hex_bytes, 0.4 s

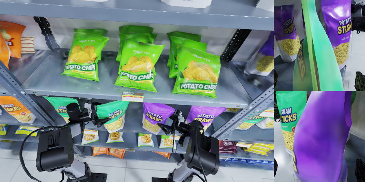R 175 689 386, -88 1 47, 47 10 88, 93. L -153 671 413, 95 1 30, 30 7 -95, 93. Camera 865, 2 75 66, 100 -3 0

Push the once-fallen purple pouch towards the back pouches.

7FC8107F480080080000B7FD7FF80180080080000C
